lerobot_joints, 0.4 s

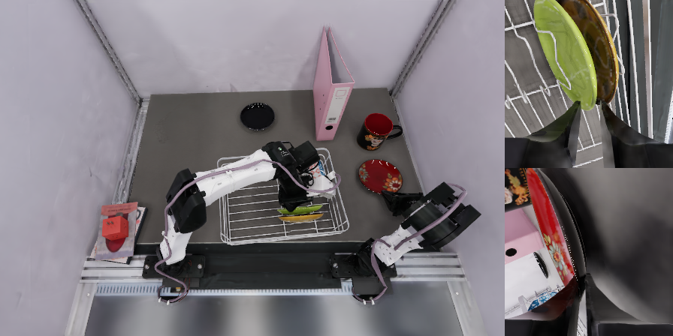R joints -57 93 20 20 -45 46, 249 -440 25, 82 3 -57, -57 -4 -82, 7. L joints -62 116 106 -66 23 31, 159 -83 150, -24 -40 -88, -97 14 20, 23. Camera -154 16 964, 48 3 -88, 0 -100 -3
{"right_j1.pos": -56.8, "right_j2.pos": 92.7, "right_j3.pos": 20.3, "right_j4.pos": 19.8, "right_j5.pos": -45.2, "right_j6.pos": 46.2, "right_grip.pos": 8, "left_j1.pos": -61.6, "left_j2.pos": 115.9, "left_j3.pos": 105.9, "left_j4.pos": -65.6, "left_j5.pos": 23.3, "left_j6.pos": 31.1, "left_grip.pos": 26}

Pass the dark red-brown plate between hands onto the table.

{"right_j1.pos": -56.0, "right_j2.pos": 93.2, "right_j3.pos": 20.0, "right_j4.pos": 22.0, "right_j5.pos": -42.8, "right_j6.pos": 47.2, "right_grip.pos": 0, "left_j1.pos": -63.0, "left_j2.pos": 117.8, "left_j3.pos": 103.8, "left_j4.pos": -62.3, "left_j5.pos": 22.6, "left_j6.pos": 30.4, "left_grip.pos": 26}
